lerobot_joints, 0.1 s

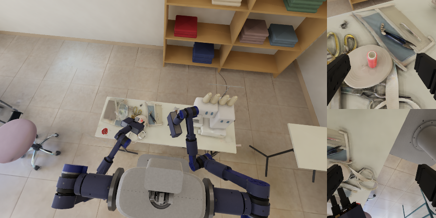R joints -67 116 69 -101 -5 128 97, 394 -21 241, 0 19 -98, -94 -33 -7, 67. L joints 84 93 -60 -109 4 68 -8, 479 222 131, 67 -31 -67, -39 -92 2, 60. Camera 19 9 1312, 44 3 -90, 11 -99 2
{"right_j1.pos": -66.5, "right_j2.pos": 116.2, "right_j3.pos": 68.6, "right_j4.pos": -101.2, "right_j5.pos": -5.3, "right_j6.pos": 127.6, "right_j7.pos": 96.7, "right_grip.pos": 81, "left_j1.pos": 83.7, "left_j2.pos": 92.7, "left_j3.pos": -60.4, "left_j4.pos": -108.8, "left_j5.pos": 3.8, "left_j6.pos": 68.4, "left_j7.pos": -7.7, "left_grip.pos": 73}

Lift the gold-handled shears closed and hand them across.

{"right_j1.pos": -66.5, "right_j2.pos": 116.2, "right_j3.pos": 68.6, "right_j4.pos": -101.2, "right_j5.pos": -5.3, "right_j6.pos": 127.6, "right_j7.pos": 96.7, "right_grip.pos": 80, "left_j1.pos": 84.3, "left_j2.pos": 93.0, "left_j3.pos": -61.2, "left_j4.pos": -108.4, "left_j5.pos": 5.5, "left_j6.pos": 68.1, "left_j7.pos": -9.1, "left_grip.pos": 73}
